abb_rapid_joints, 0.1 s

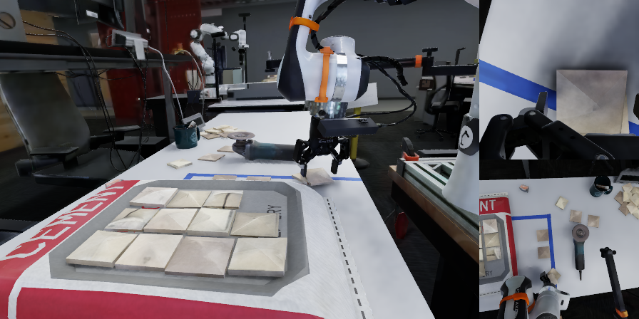R joints -57 25 23 -158 50 193 -22, 263 -247 21, 9 -7 -99, 90 43 5, 89. Camera 307 488 310, 22 -92 -31, -97 -22 -6
MoveAbsJ [-56.7,25.2,23.3,-158.3,50.4,193.3,-21.6], vmax, fine, tool0;
g_MoveTo 88.5;

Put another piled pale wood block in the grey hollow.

MoveAbsJ [-57.3,26.0,23.7,-157.7,50.6,193.7,-22.3], vmax, fine, tool0;
g_MoveTo 88.3;
